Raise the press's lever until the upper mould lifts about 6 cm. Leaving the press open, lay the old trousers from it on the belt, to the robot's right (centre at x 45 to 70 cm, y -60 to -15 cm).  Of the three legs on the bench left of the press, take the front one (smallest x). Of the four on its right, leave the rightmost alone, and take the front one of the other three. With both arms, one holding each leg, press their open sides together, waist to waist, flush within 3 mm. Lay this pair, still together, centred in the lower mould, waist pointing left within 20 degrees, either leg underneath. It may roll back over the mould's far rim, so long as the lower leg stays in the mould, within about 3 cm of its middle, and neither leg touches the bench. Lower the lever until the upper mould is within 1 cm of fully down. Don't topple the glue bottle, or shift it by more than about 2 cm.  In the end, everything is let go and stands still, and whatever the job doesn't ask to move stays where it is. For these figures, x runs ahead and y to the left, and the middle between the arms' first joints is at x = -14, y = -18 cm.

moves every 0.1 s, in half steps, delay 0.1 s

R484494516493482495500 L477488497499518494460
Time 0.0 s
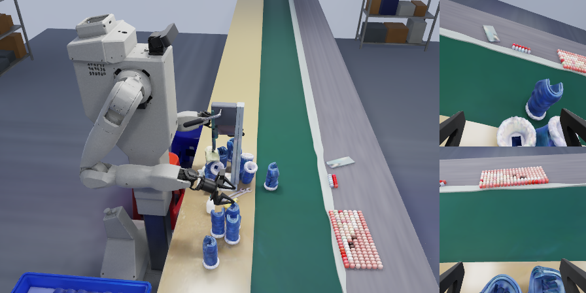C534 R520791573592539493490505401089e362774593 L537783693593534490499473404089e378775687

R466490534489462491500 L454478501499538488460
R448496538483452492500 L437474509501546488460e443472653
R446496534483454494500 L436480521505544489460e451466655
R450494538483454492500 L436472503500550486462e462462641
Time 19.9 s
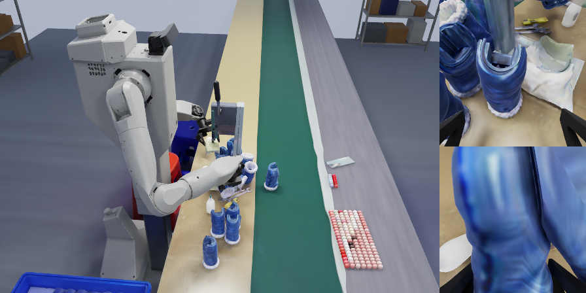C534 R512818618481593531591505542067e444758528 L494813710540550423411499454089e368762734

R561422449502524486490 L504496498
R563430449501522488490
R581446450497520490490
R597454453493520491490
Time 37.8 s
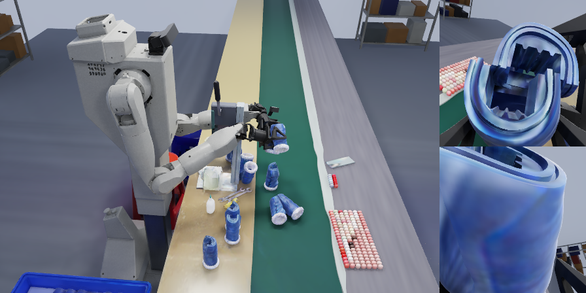C534 R580760636594534510534418454081e434782592 L575763655535511407413466464066e450781703

R421482493504496500505
R424488487506498497505e423514499 L502504502
R440506485513494492500e413512510 L502504502
R452524487523492487500 L502504502
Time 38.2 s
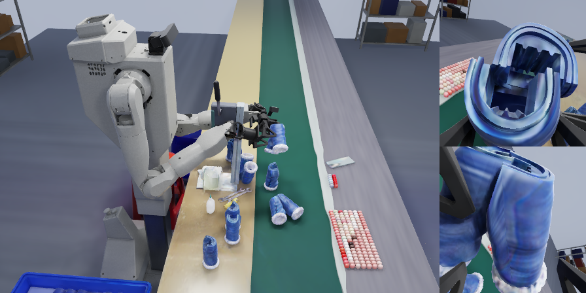C534 R566758636593533515536419453085e424784589 L574763655534510407413466464066e450781703

R467544494530488482500 L502504502
R475560495534486482500
R481566494534484484500
R485562494534484482500
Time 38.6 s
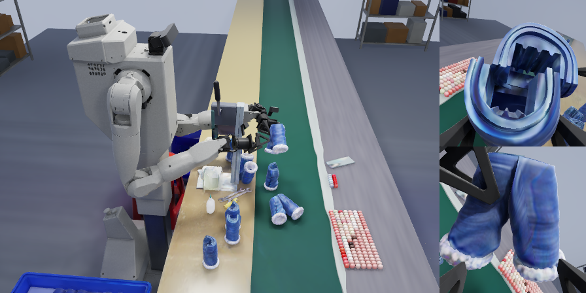C534 R560765637594515531532427440085e408785591 L574763655534511407413466464066e450781703

R491554495534486480500
R495552494534486482500
R497548494534484482500e500500486
R499546494534486480500e512500484
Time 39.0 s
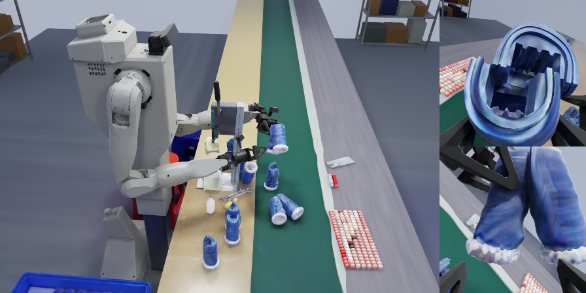C534 R558774638589493544531440426085e403785591 L574763655534511407413466464066e450781703

R501544494532486480500
R505540493530486482500
R507524491523492487500
R509516489517496490500
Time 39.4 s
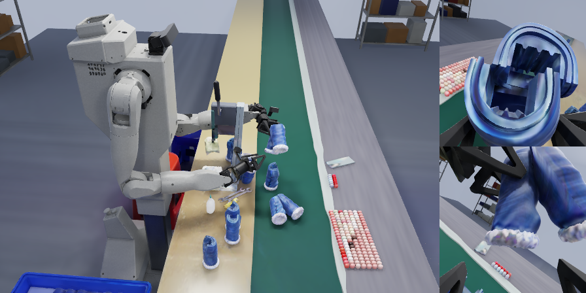C534 R556784639582472550534454418085e406785590 L574763655534511407413466464066e450781703

R505502491509500493500
R507494491
R505492493
R505492493
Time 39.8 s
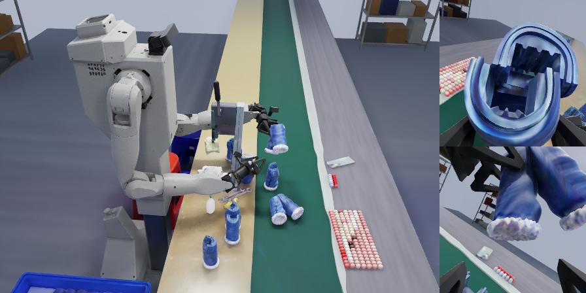C534 R557786638580467550534457417085e408785590 L574763655535511407413466464066e450781703

R505492493
R505492493
R504494496
R502496496
hold
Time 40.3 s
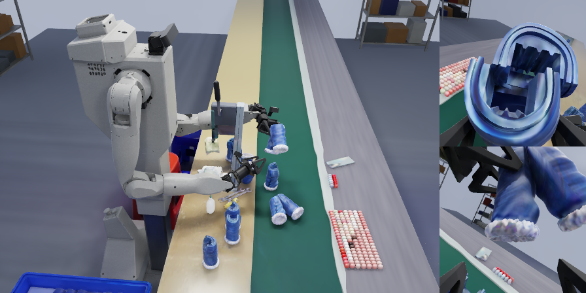C534 R557786638580466549534457416085e408785590 L574763655535511407413466464066e450781703

hold
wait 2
R519488512502500500500
R537476526504502500500
R548466533506504497500
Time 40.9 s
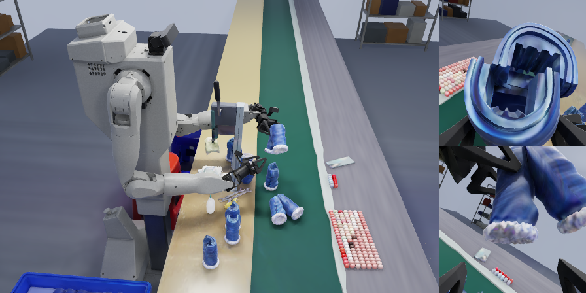C534 R560784639581466548533458415085e411785591 L574763655535511407413466464066e450781703

R546468535506502497500
R540480532e545498503
R537486524502500500500e543496493
R532486514
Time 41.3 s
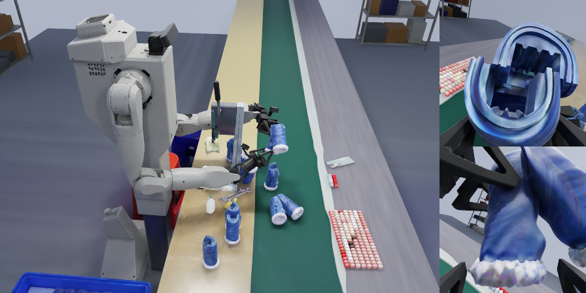C534 R568777647580462547532460414085e419784595 L574763655535511407413466464066e450781703

R530492503
R521496506
R513498507
R507498505502500502460e511500487
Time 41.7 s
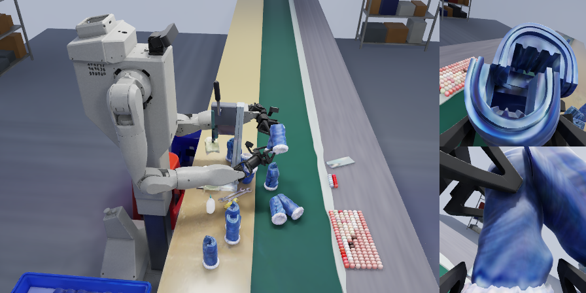C534 R572776647580463547531459414085e423784595 L574763655535511407413466464066e450781703

R502502502500500502460e508500483
R502502498500500500460
R502504496498500500460
R502504498498500500460
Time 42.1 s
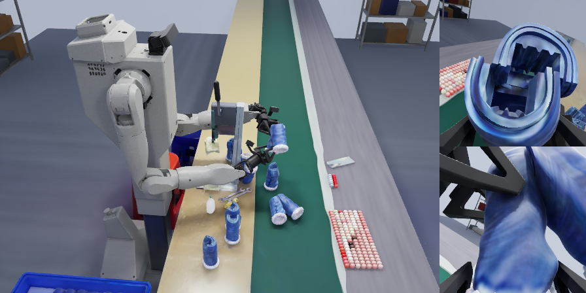C534 R572776648581462546531461413074e424784594 L575763655535511407413466464066e450781703

hold
hold
L498500500498500500525
L498500500498500500525
L498500500500502500523
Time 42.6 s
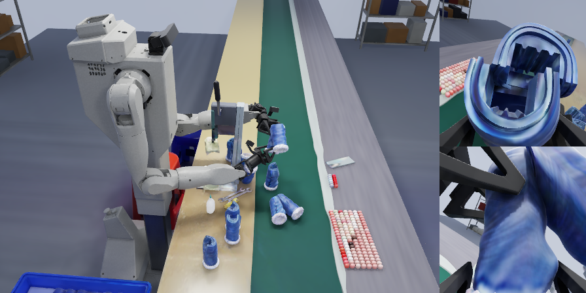C534 R573776648581463546531460414074e424784594 L574763655534510407413466464076e450781703

L502500500500500500505
hold
R498496500
R498496500
hold
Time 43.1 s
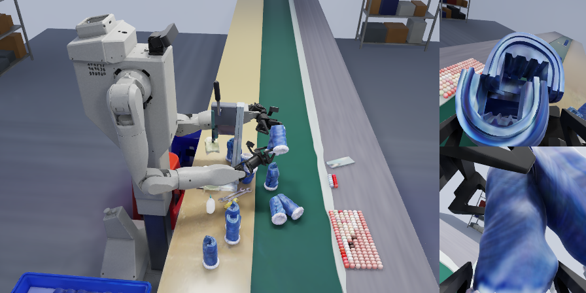C534 R573777648581464547531460414074e425784593 L574763655534510406413466465089e450781703

hold
R505490475 L489496529
R510482450498500502490 L477492561
R504484427493498509490 L467468564500506496500
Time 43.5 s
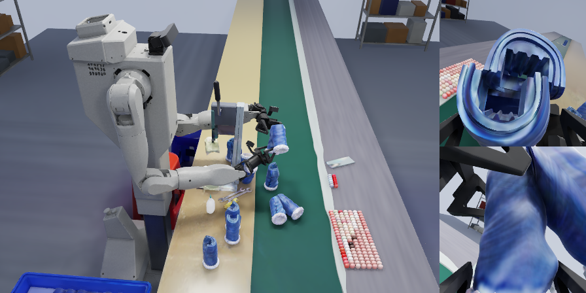C534 R573776647580464547532460414074e424784592 L573761656533509406412466466089e449781704

R493494420488494516490 L468452556501508494500
R471508421480488522490 L467428532501514490460
R454522419475486529490 L466412520499516488460
R446528416471486531490 L467396512498520486460
